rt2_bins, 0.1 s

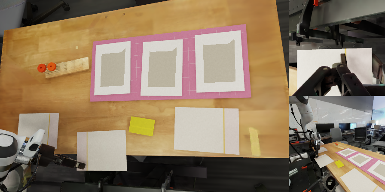R 263 249 6, -33 -66 -68, -5 73 -68, 37. Camera 425 -196 706, 15 26 -95, 2 -96 -26

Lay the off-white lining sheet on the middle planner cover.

0 128 128 128 128 128 128 152
